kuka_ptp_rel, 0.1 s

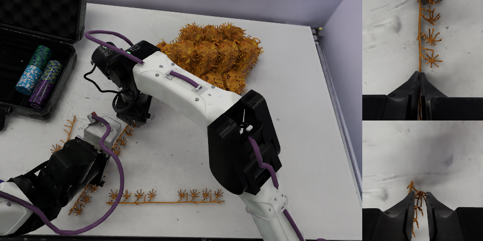R joints 41 139 120 -63 14 54, 370 9 31, 26 -9 -96, -23 -97 3, 17. L joints -46 92 25 32 -15 -10, 276 76 25, 73 -40 -55, -48 -88 0, 3. Camera 3 1 717, 47 -14 -87, -5 -99 13

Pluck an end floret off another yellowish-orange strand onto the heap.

R: PTP_REL {A1 -0.09, A2 0.03, A3 1.38, A4 -1.33, A5 0.07, A6 -0.21}
R: GRIP(8.2)
L: GRIP(0.0)
